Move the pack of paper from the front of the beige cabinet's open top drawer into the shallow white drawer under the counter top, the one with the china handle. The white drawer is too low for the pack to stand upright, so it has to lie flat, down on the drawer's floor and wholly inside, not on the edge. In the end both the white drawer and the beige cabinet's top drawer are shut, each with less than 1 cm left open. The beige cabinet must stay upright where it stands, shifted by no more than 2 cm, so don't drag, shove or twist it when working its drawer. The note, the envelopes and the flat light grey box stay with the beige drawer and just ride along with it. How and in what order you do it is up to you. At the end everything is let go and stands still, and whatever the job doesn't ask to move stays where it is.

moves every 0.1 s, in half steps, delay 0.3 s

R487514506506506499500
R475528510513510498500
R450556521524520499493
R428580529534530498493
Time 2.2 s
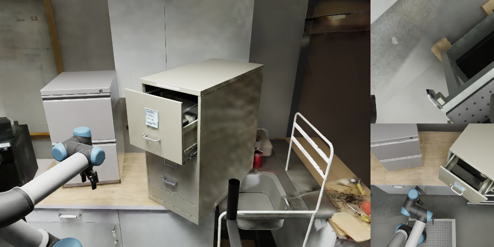C524 R374711531498600498575500434085

R403610536545540495488
R384630544554548496488
R370646547561554496487
R362652549566556496489
R357656549569558495487
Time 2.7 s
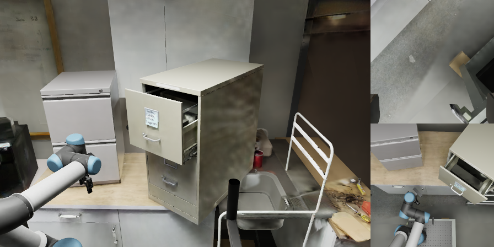C524 R367720535500599512567509426079

R356658548569558495488
R355658545569560495486
R353660544570560496488
R352662543570560496486
R353664541573560496488
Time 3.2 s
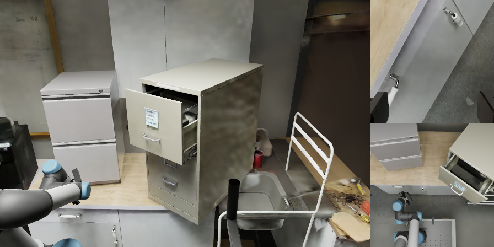C524 R349739544511591540547531417067

R354664539571560495487
R357664539571560495489
R358662540571560495487
R360660541571558495488
R369648537565552493488
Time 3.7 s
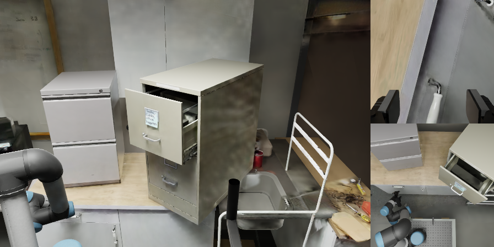C524 R328762553530572563522559422051

R381634533561548493490
R404610526548538494493
R424586521538530495494
R448558512525518497500
R468536506515510498500
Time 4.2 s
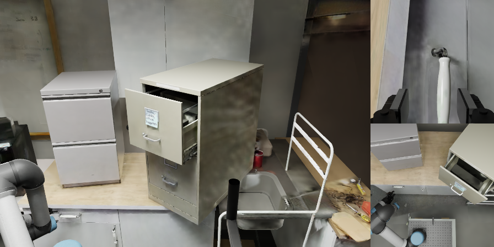C524 R306787560555544571502584446036

R483520501508506498500
R493512500
R497508498
R499506497
R499504497
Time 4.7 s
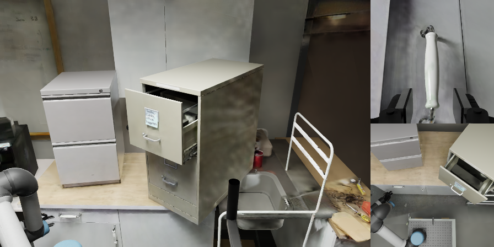C524 R299795563563534570498591458032

hold
hold
hold
hold
hold
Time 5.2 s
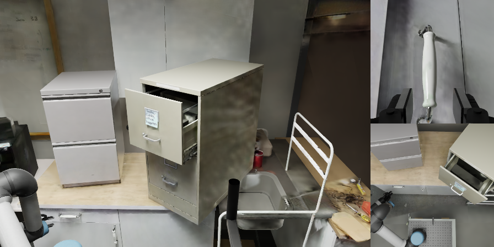C524 R298796563563533570498591458032

R514504516
R528510531
R549520554498498499500
R566526571
R576530582
R582532588
R575530581500500500491
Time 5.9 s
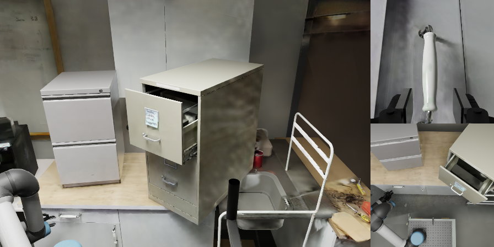C524 R301797566563533570499591458032

R566528571500500500491
R549520551500500500486
R533514534500500500486
R521508520500500500489
R512504512500500500492
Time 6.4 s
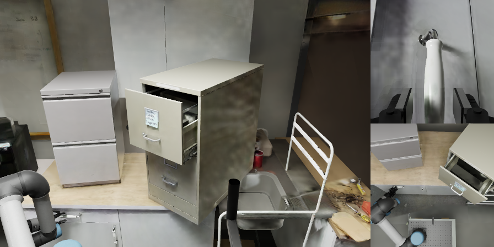C524 R311802577563534570500590457029

R507502507500502500492
R504502505502502501494
R503500502502502501494
R503500502502502501495
R502498501502500501493
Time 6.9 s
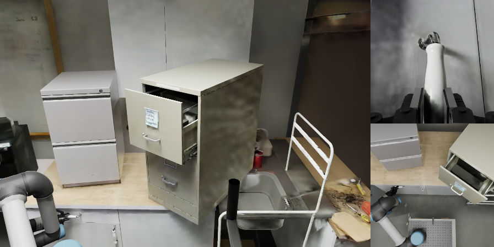C524 R314803580563534570500590457015

R499496494500500500494
R499496494500500500488
R499496494500500500488
R499496494500500500488
R499496494
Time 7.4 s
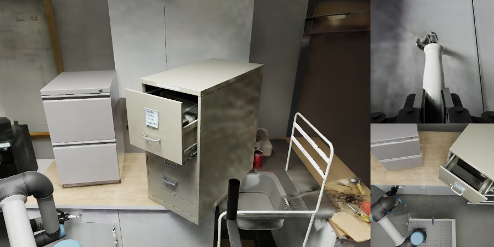C524 R314804580563534570499590457012

R499496494
R498496496
R498496496
R498496496
R498496496
R498496496
R497496482
R498496466
R497496444
R497496425
R497496406
R497496395
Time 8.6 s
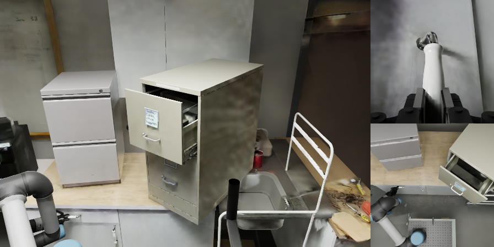C524 R314804579563534570499590457012

R496496387
R497496383
R497496383
R496496380
R496496380
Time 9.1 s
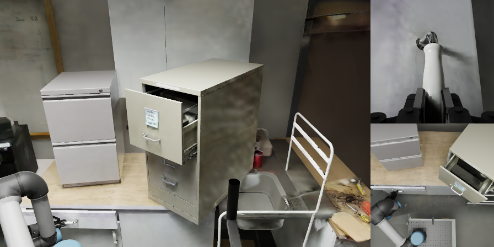C524 R314804567563534570499590457012

R496496380
R498496381
R498496381
R499496380
R499496380
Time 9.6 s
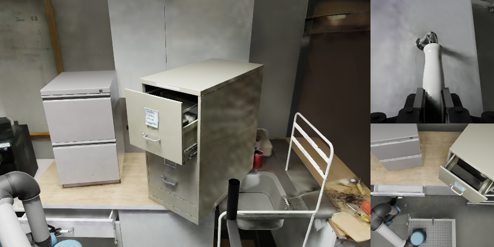C524 R313804550563534570499590457012

R499496380
R499496380
R499496380
R499496380
R499494387
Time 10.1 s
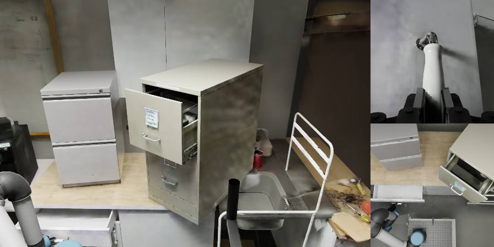C524 R313804531563534570499590457012

R499494394
R501494411
R501494426
R502494447
R502494466
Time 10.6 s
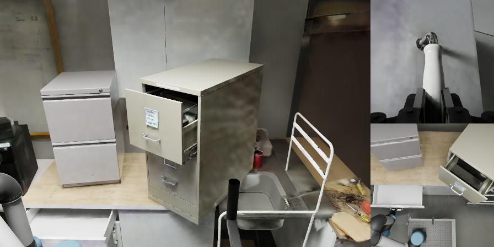C524 R312804516563534570499590457012

R504494479
R503494488
R502494492
R503494495
R503494495
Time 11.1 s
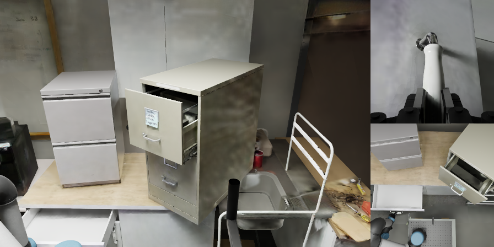C524 R312804508563534570499590457012

R503494495
R503494495501500498514
R503494495501500498514
R503494495501500498522
R502494497499498497522
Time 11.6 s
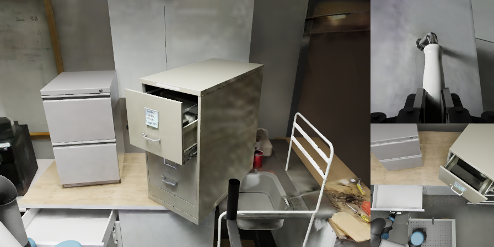C524 R312804507563534570498590457012

R491488480499498497518
R480482464500498500509
R475460442500496500500
R468438426499494502500
R486404431498492503500
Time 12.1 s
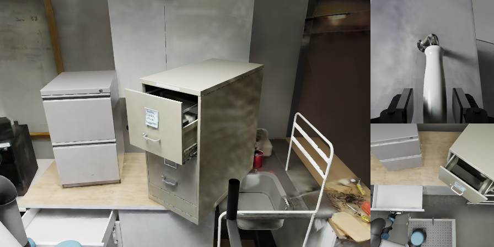C524 R312803507563533570499590457032

R507376439497490505500
R542350467496492507500
R571334495496494507500
R598326520
R614326540498502503500
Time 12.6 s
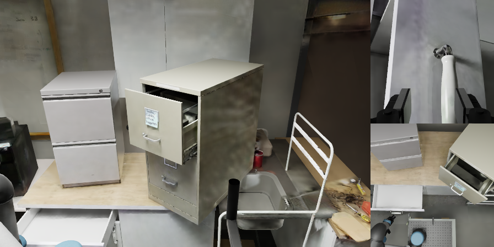C524 R309793498561534572500590457034

R627328552502506501500
R635332559503512499500
R643336562506516499500
R646338564507520497500
R650338562508524498500
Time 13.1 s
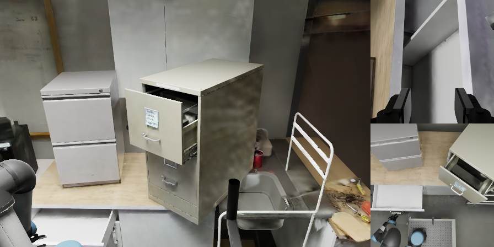C524 R323767501559537572498589455034

R651340560509526496500
R653338557509530496500
R652338554510532495500
R653336549509536494500
R653334545509538494500
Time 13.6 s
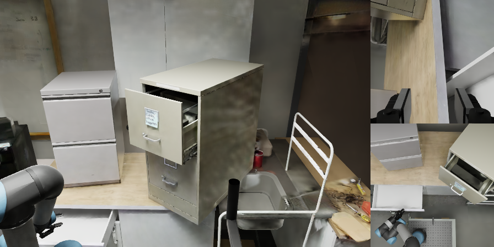C524 R344742511567534566495591459034

R651334541507540493500
R650330538507540493500
R650328536506540494500
R649326533506540494500
R650326531506540494500
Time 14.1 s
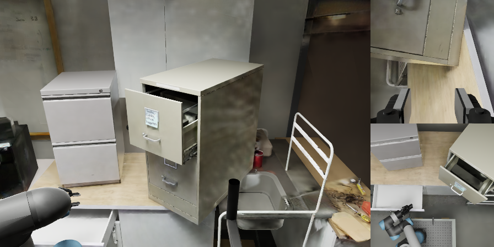C524 R364720519578530556491593463034

R648326530506538494500
R649326528506536494500
R649326528506534494500
R650326527506530494500
R650328527506528494500
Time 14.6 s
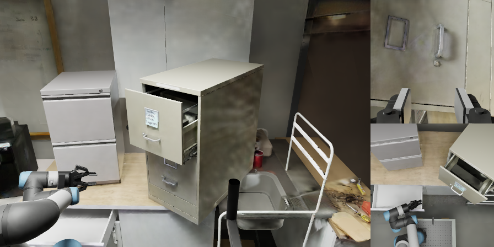C524 R388692525589526537486594469034

R650330527509524494500
R650332527509522494500
R640344525510518492500
R629358523510514492500
R606384518509510494500
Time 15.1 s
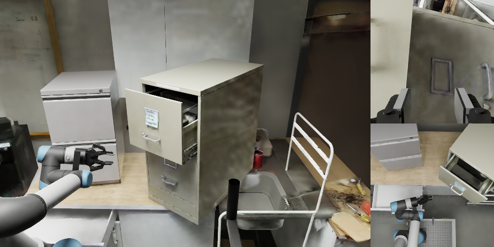C524 R408669529594523524484595473034

R585408515508508495500
R556438508505504496500
R534462507
R518480504
R508490502
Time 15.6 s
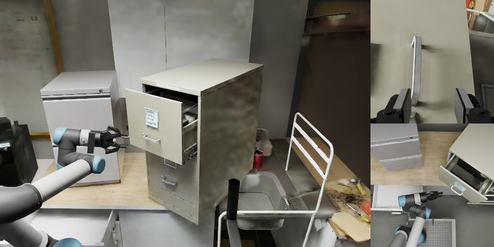C524 R429647533597518517486597479034

R503494502
R502496501
hold
hold
hold
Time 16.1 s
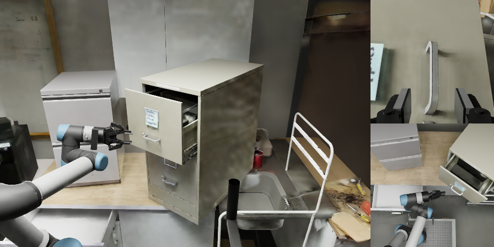C524 R432644533597517517486597480034

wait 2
R517506503
R536510506502502501500
R562516510
R583520514
R596522516501500503500
R603524516
R594522515501500503489
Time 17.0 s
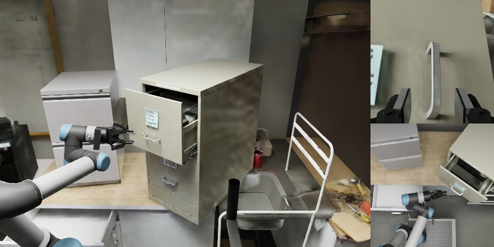C524 R436644534597517516486597481034

R583518514502500501489
R560512509502500501483
R539508505500500500483
R521504504500500500487
R511504502500500500491
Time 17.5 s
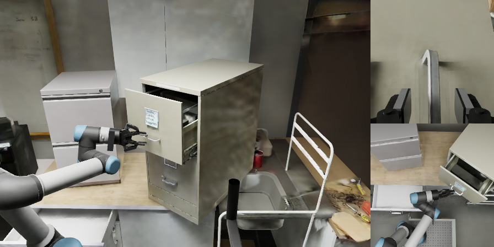C524 R449647536597518516485597481031

R504502500500500500493
R503502499500500500494
R501500498500500500494
R500500500500500500495
R498502499500500500493
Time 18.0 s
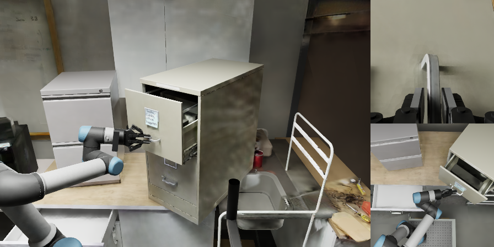C524 R453648537597518516485597482015

R498502499500500500494
R497500498500500500489
R497500498500500500489
R497500498500500500490
hold
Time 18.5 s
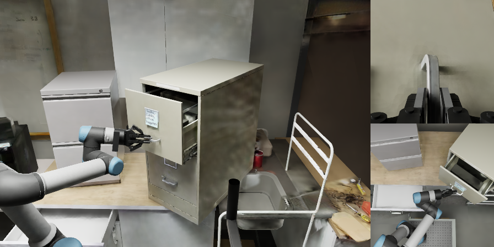C524 R453648537597518516485597482011

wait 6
R490500487
R481500477
R467500458
R456500445
R446500432
R440500421
R436500416
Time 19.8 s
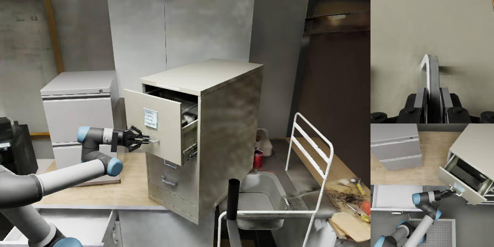C524 R452648535597518517485597482011

R434500413
R432500411
R431500410
R432500409
R432500409
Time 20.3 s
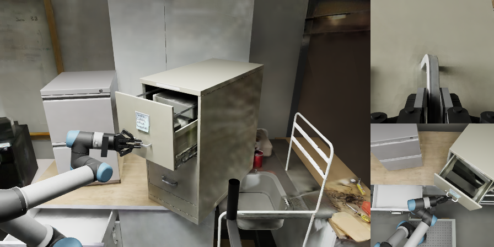C524 R444648525597518517485597481011

R433500410
R432500411
R436500416
R442500422
R451500435
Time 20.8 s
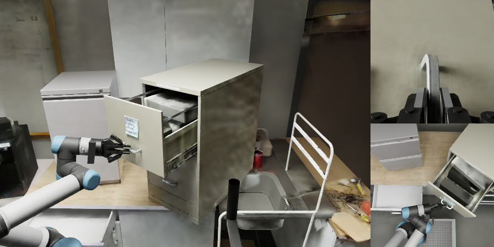C524 R433648511597518517485597481011

R459500444
R473500460
R482500472
R489498484
R495498490
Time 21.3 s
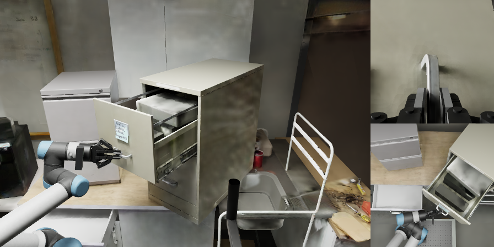C524 R425648501597518517485597481011

R497498493
R499500494
R499500494
R499500494
R499498494500502500515
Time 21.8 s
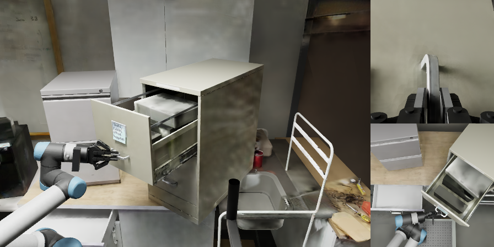C524 R424648499597518517485597481011

R499498494500502500515
R498498496500502500522
R496498495500502500522
R481496486500502500517
R464494478500500500507
R441478466500506500500
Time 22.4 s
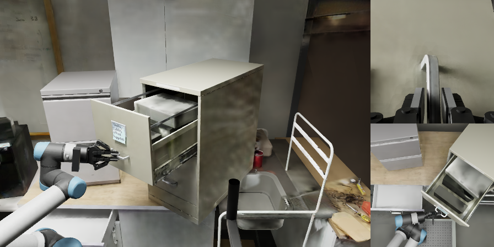C524 R423648498597518517485597481015

R423462457498510499500
R426424459497512501500
R433392464496514500500
R456350476492512502500
R475320487489508503500
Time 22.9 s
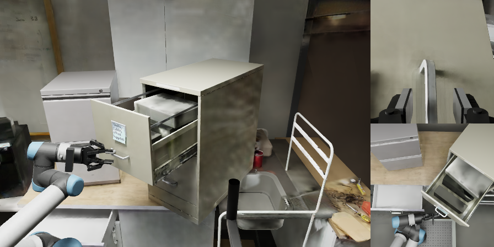C524 R419647495597519515484597481032

R493300496484506507500
R508290502481502512500
R520288510478500517500
R530288516475500522500
R545294530470498526505
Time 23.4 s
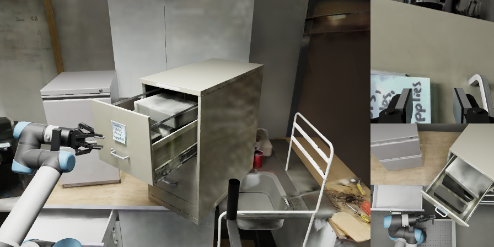C524 R411628491597521508481596479032

R558300543465496530505
R581326566462494535514
R600350585460494539514
R623398606458490545526
R639440621455490550524
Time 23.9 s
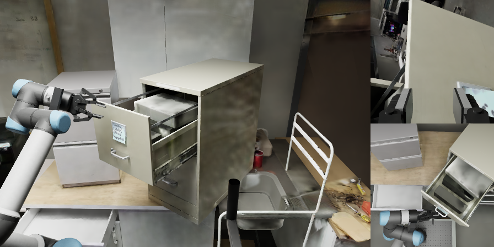C524 R416593495594533504470589465034

R647500623454486556539
R650546623451484561536
R635598602449484567529
R618632582449484572524
R583660549451484573514
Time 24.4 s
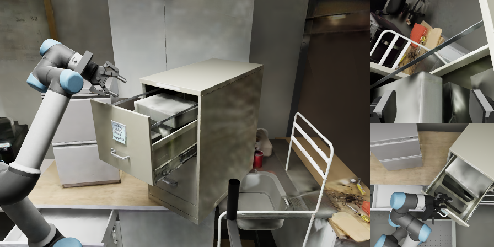C524 R434578511584555498454569445059

R556676520452486571500
R527668498460488562500
R509658482465490553500
R499630478474492543500
R493606477479494534500
